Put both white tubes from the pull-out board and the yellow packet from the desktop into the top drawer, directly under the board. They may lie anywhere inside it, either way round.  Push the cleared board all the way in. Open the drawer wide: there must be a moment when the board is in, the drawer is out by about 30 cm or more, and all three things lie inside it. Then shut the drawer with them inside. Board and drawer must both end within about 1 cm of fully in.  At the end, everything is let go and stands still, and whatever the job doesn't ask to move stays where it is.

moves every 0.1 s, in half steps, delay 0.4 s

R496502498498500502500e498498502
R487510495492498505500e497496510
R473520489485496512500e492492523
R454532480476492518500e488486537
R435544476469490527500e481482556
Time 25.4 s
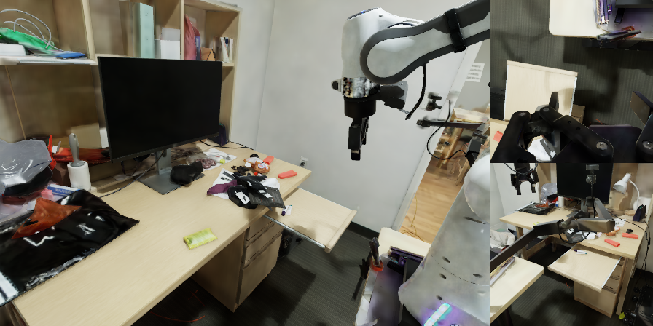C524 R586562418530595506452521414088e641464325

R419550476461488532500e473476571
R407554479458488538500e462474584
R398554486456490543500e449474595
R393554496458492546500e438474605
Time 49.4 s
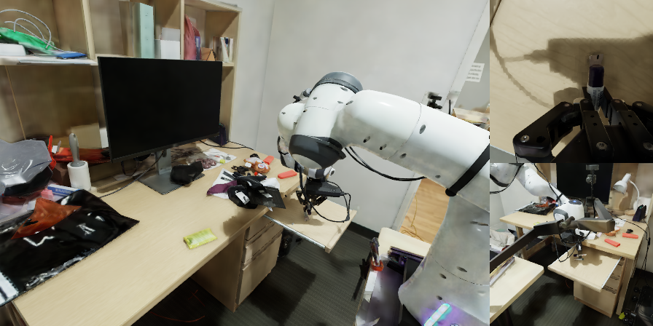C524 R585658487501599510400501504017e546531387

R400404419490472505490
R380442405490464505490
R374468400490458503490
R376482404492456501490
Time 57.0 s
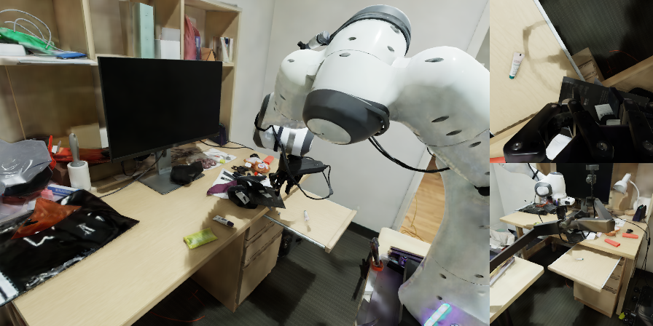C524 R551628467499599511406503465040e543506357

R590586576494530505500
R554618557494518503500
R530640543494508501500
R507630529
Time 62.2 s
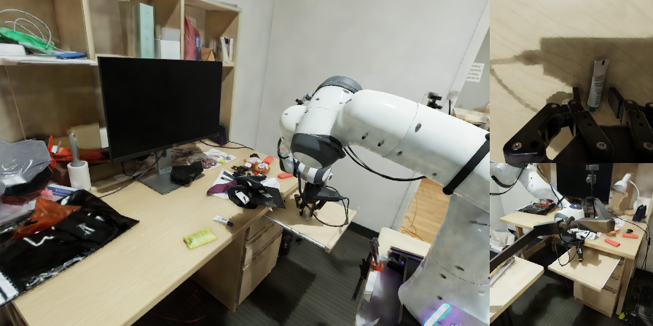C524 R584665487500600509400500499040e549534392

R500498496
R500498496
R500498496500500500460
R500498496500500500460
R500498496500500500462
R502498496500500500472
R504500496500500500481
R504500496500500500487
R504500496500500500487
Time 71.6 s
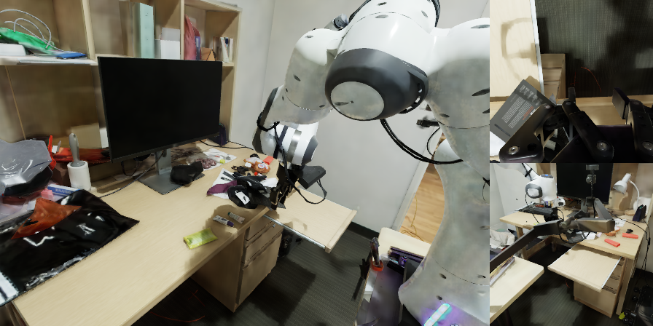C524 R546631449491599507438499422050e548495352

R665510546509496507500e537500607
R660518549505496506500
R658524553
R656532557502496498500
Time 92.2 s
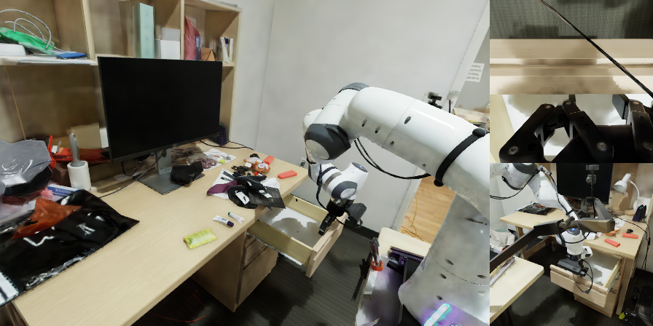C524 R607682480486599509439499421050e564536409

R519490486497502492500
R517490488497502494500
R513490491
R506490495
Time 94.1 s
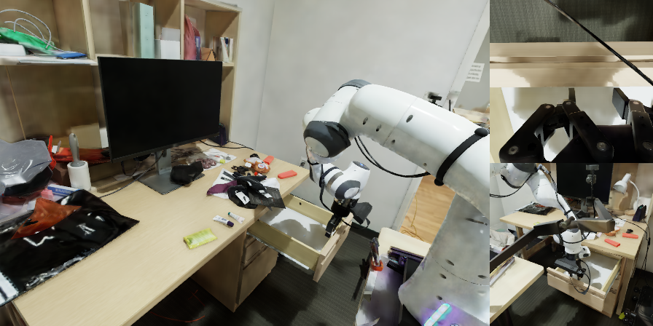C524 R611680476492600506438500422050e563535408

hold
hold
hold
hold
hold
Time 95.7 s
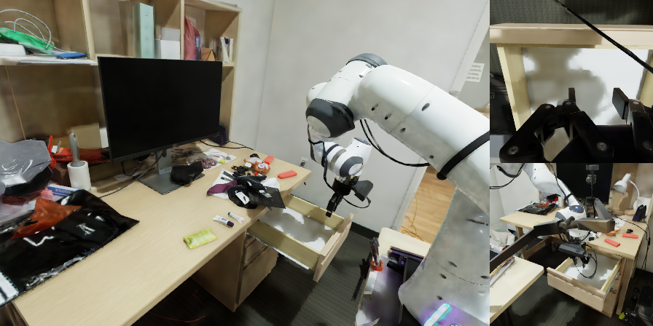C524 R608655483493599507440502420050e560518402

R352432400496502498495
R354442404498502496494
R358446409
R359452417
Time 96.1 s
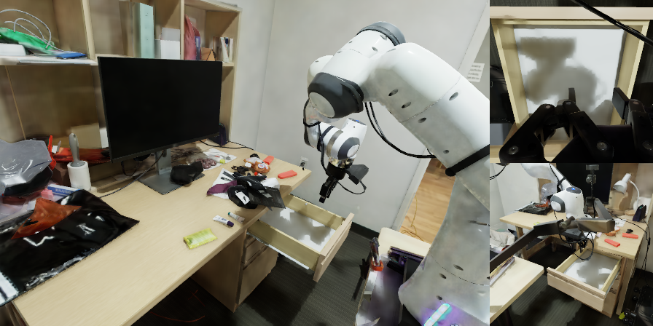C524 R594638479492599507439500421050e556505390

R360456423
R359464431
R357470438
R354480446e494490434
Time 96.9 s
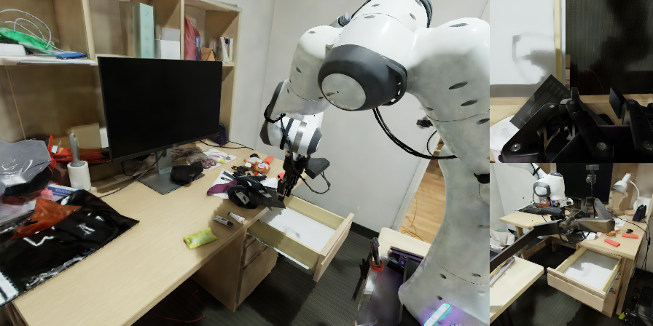C524 R546628458492600504440499420043e549495360

R343518473504502496500
R379534480503502494500
R414548484501502492500
R457544494501504492500
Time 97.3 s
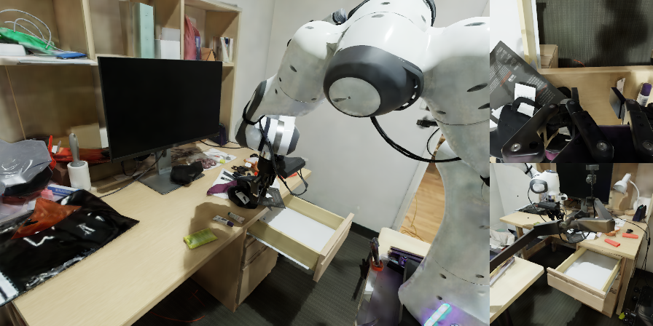C524 R522627451491599504440497420043e547496353

R484532500501504492500
R496518502499504494500
R498508500
R498502498
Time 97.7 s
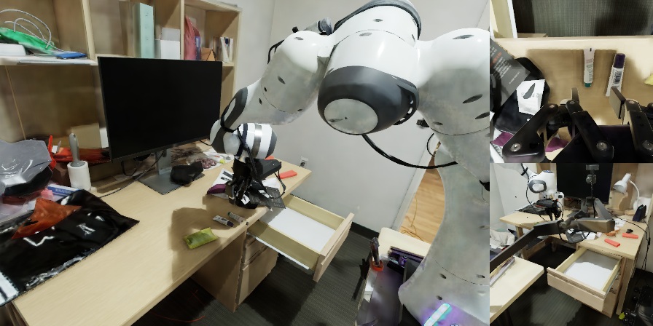C524 R504629448490599505440498420043e544501351

R496502498
R498502498
hold
hold
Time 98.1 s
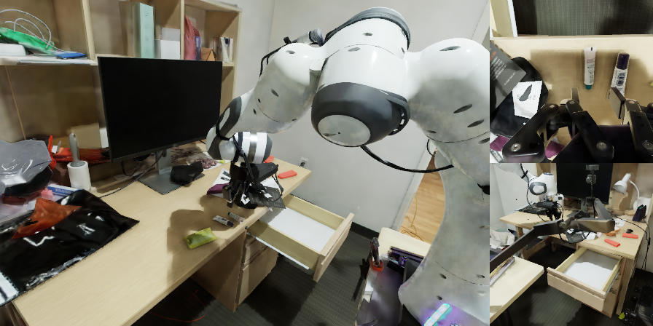C524 R502633448493600506440500420043e542505350

hold
hold
hold
hold
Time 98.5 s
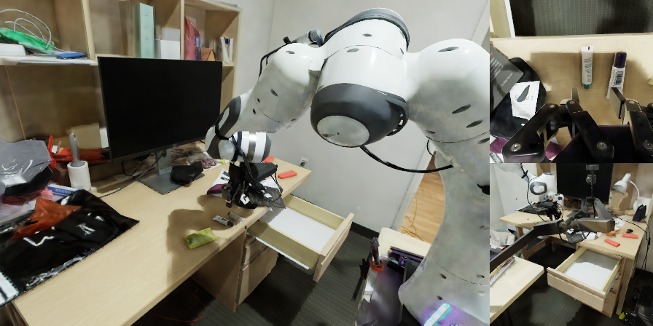C524 R502633448493600505439499421043e542505351

hold
hold
hold
R503520494500500500490
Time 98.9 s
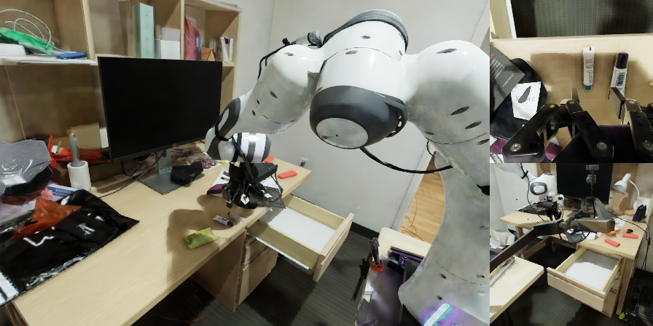C524 R502633448493600505439500421043e542506351

R507536493500500500490
R509550491500500500492
R505546493
R502544500
R495538507503500506500
R491534509503500508500
R489526511505498508500
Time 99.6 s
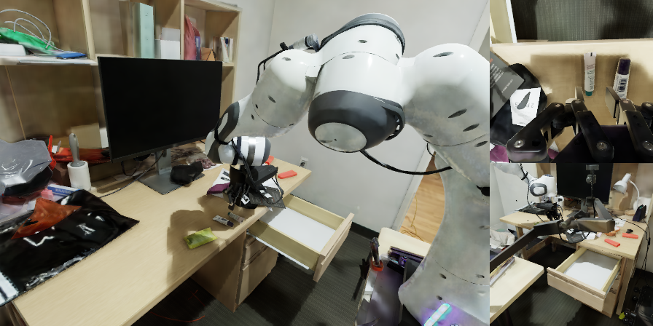C524 R503635447495600504439500421033e541507350

R489524511505498508500
R489522511505498508500
R489524511503498508500
R491526511503498508500
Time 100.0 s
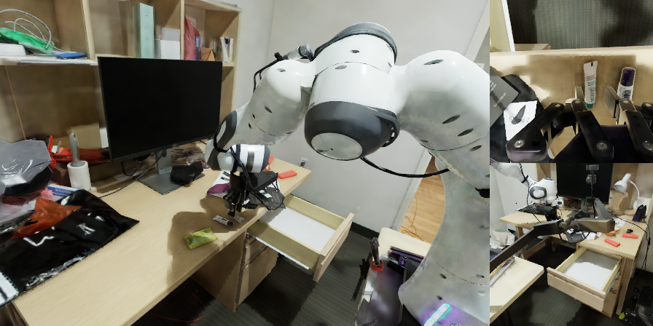C524 R504641446496600503438500421033e540511351

R491524513505498506500
R491520513505498506500
R491514511505498506500
R489510509505498508500
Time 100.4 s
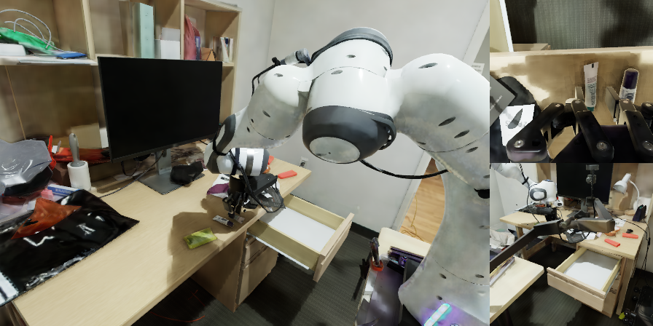C524 R504644446496600504438500421033e539512351

R491508509505498508500
R491506509503498508500
R493506509503498508500
R495506507503500506500
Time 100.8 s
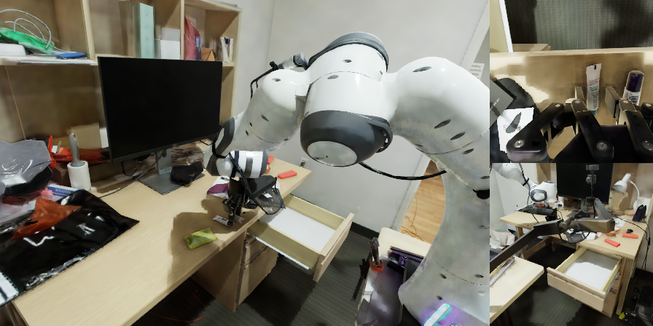C524 R504645446497600504439501421033e539514352

R496502504
R496498500
R496498498
R498498496
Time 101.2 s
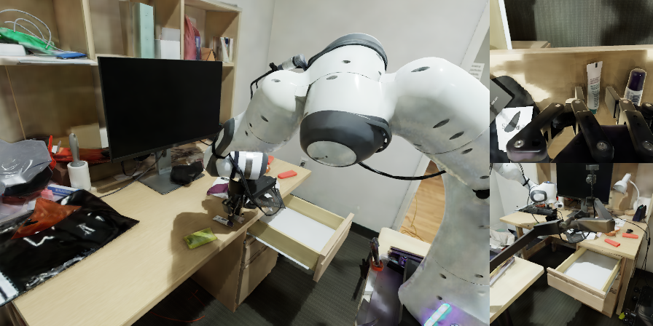C524 R504646447495600505439501421033e539514352

R500500496
R500500496
R500500496
R500500496
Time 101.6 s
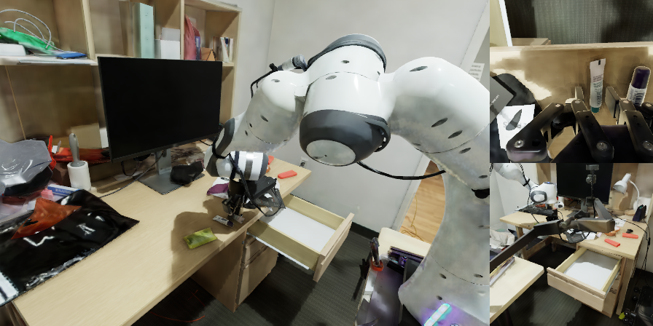C524 R503646448494600506439501421033e539514353

R500498496
R500498496
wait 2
R502498498500500500467
R504498498500500500467
R504500500500500500469
R506500501500500498478
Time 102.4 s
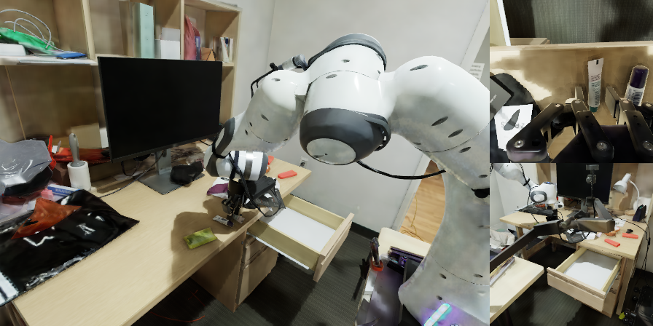C524 R503646448493600506439500421033e539514353

R506500501500500498486
R506500501500500498487
R506500501500500498488
R506500501500500498488
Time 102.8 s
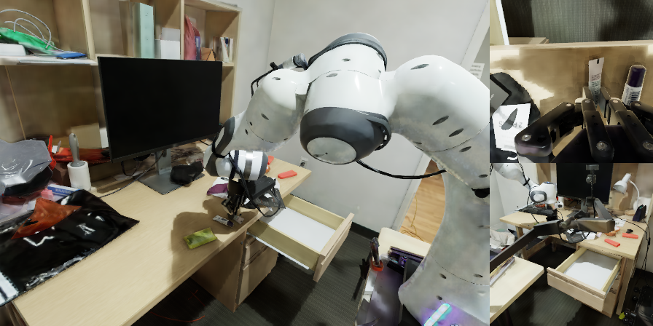C524 R502646447493600505439500421013e539514353

R506500501
R506500501
R506500501
R504500500
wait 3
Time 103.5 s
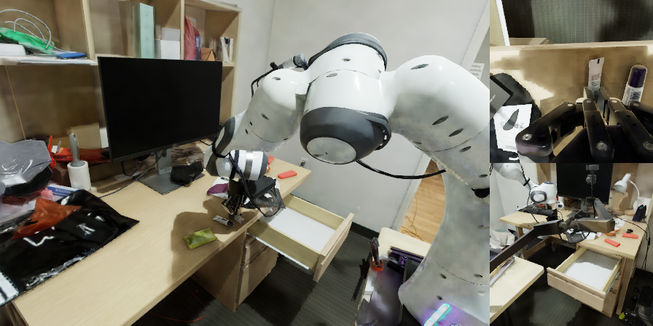C524 R503646447493600505439500421011e539514353

hold
R504466498
R505430493
R509396491
R507374485
R536378494497504506490
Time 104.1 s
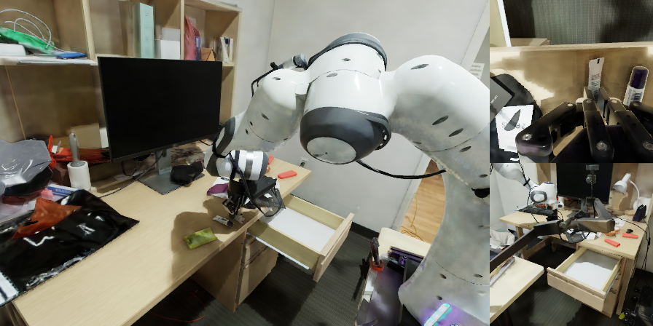C524 R503646447493600505439500421011e539514353

R567392505497504506490
R611432527494504505490
R639466545494502505490
R650492558494500505490
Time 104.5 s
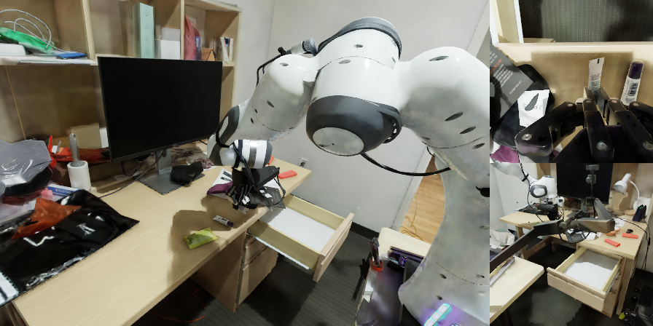C524 R506635450496600507440503420011e541507351

R651504566497500506490
R646504572499500508490
R638504577499500510490
R634502579501500510490
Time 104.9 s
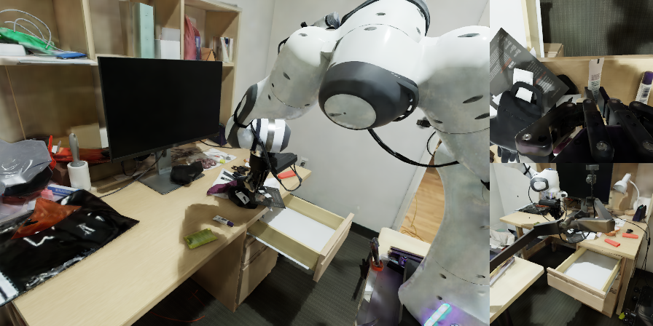C524 R523625455496600507439503421011e546499352

R631502582501500510490
R631504582501500510490
R631508584501500510490
R629512590503500510490
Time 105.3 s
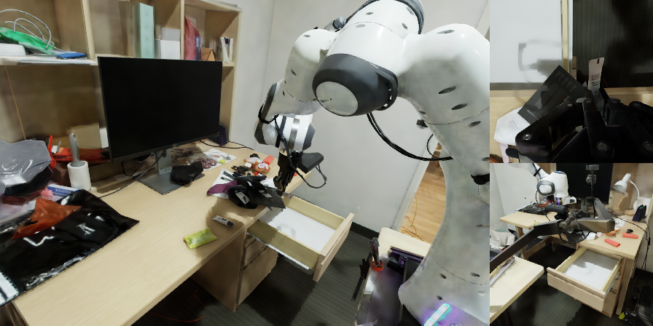C524 R550627466498600505439502421011e548497364

R630516596505498508490
R629528602505498506490
R629540604505498506490
R612572598
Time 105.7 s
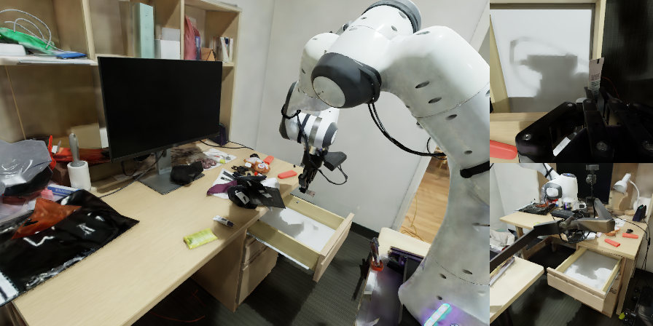C524 R575628476496600503439500421011e553498378

R600602593
R566634576
R540656564
R513670551
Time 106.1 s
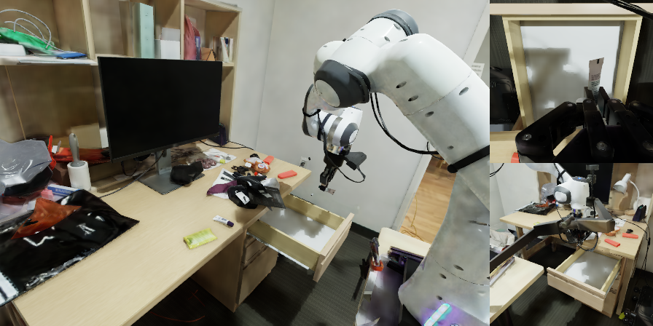C524 R598630486494600504439500421011e560502393

R501676546
R496676545506498497490
R496676545508498497490
R498662544508500497490
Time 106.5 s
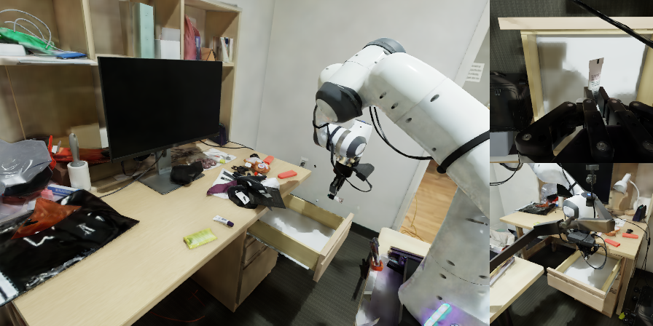C524 R610646493492600503438497421011e567514406

R500652544510500499490
R500632542510500499490
R498616540510502501490
R496592539508502501490e548574519
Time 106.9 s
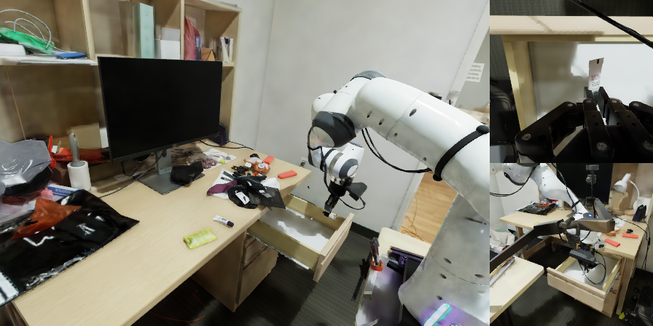C524 R611667493492600501439496421011e569529412

R494574537508504501490e546558520
R491558535508504501490
R493546533508504501490
R495532531508504499490
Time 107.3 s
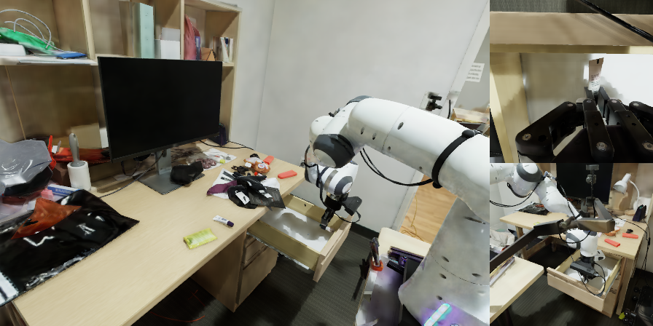C524 R612688494494600501440497420011e574545416

R495524527506504499490
R494518523506504499490e519516506
R494516521506504499490
R496514520506506499490
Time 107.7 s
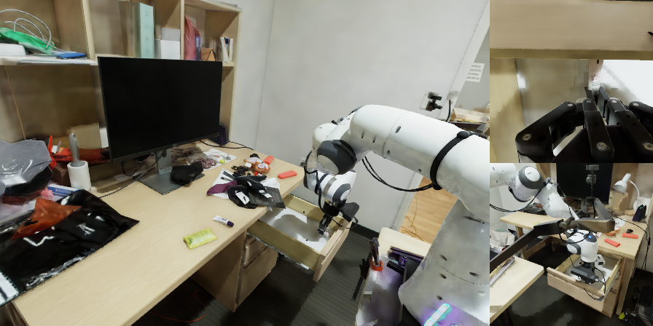C524 R611695496493600502441497420011e578551417

R496510519504506500490
R498508516
R499508510
R501508506
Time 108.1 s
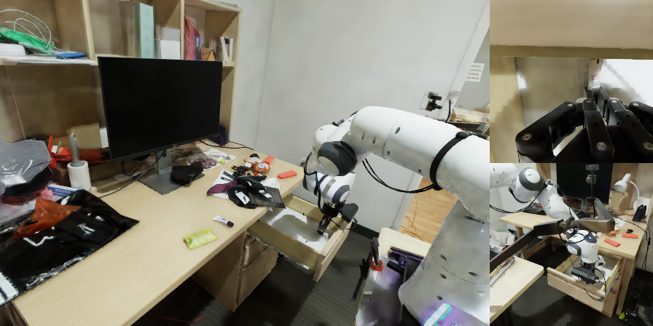C524 R611696496493600503441498419011e579552418

R500506500
R500504498
hold
hold
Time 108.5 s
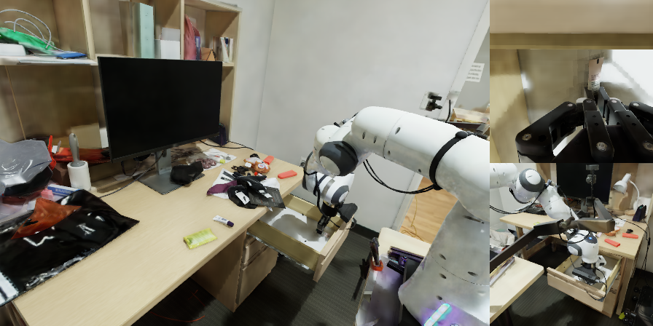C524 R611697499493600505439499421011e580553418

hold
hold
hold
hold
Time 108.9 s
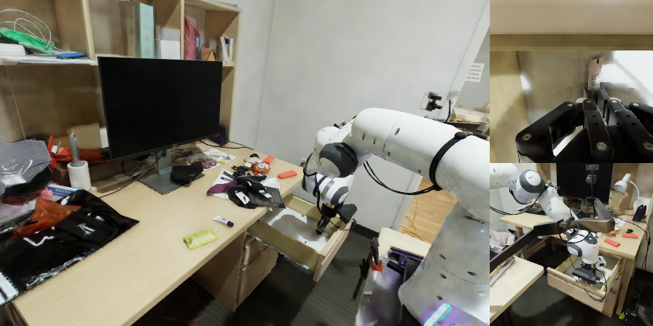C524 R611698499493600505439500421011e581554418

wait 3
R500496498500500500523
R500496498500500500523
R500496498500500500523
R500496498500500500514
R500496498500500500505
hold
hold
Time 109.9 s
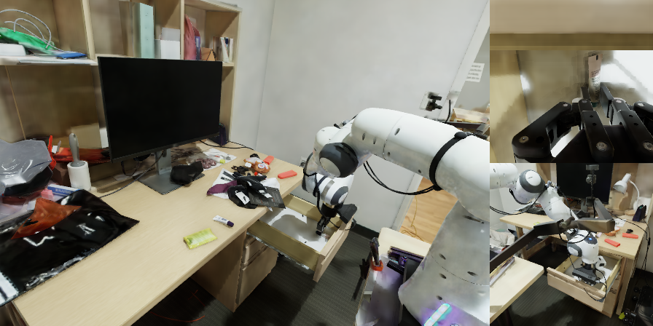C524 R611698499493600505439500421024e581554418

hold
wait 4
R502458500
R500418500
R498380500
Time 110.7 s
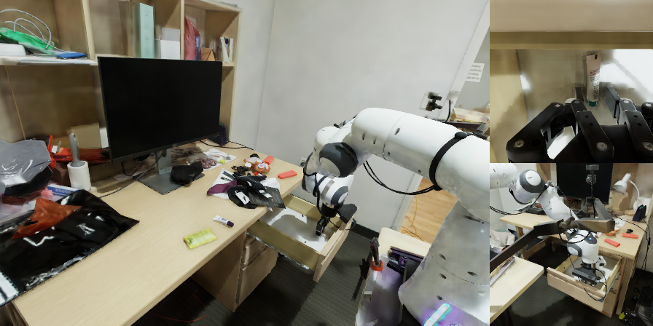C524 R611698499493600505439500421033e580553418

R493358495
R489348487496498504500
R490350479495496507500
R490352477495496507500
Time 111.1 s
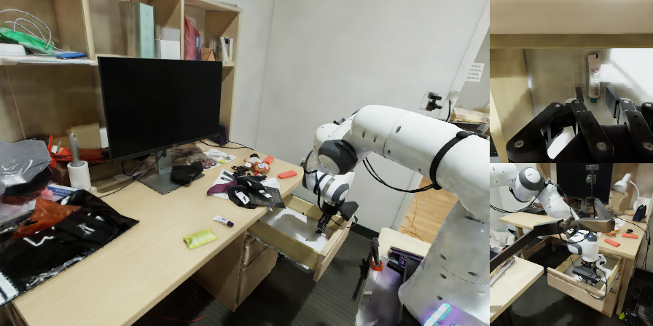C524 R612693500495600506438501421033e579549418

R491354475495496507500
R485356473495498507500
R481358470495498507500
R455368454495498507500
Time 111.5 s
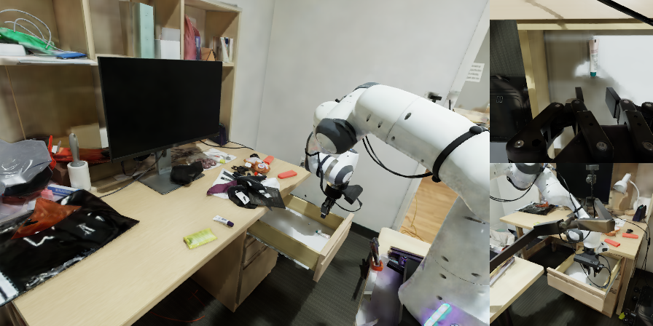C524 R612672502496600508438503422033e574534416

R432376438495500507500
R401402417494500505500
R380422401494500505500
R369442392
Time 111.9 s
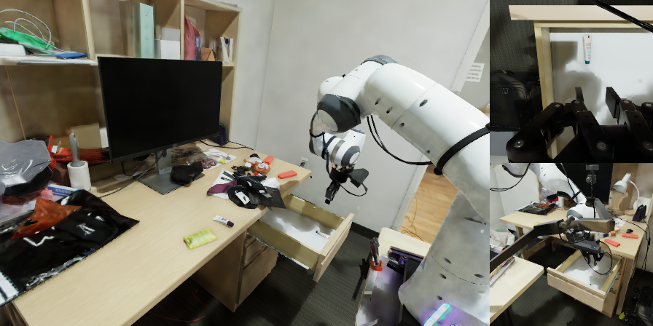C524 R612654501496600507439503421033e571520412

R369450392
R375454396500502500506
R378452401500502500506
R376452408502502500506
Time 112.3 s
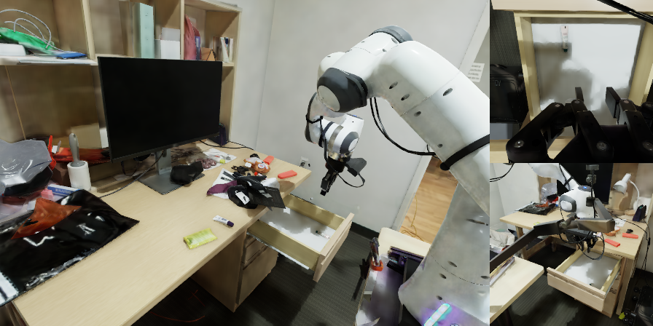C524 R598637491494600506440501420033e564504399

R375452414
R370458420
R368462425
R365468433
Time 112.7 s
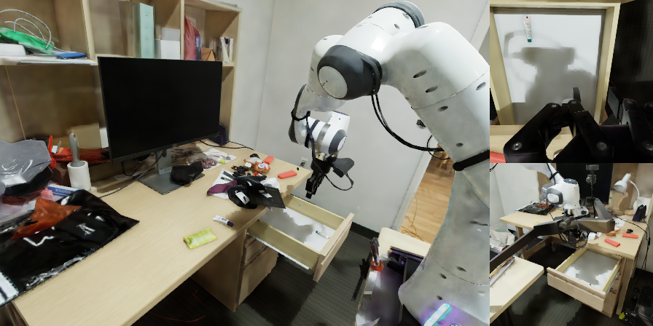C524 R578633474494600504440500420040e558495383

R361472439
R358478448
R355484452
R349490461
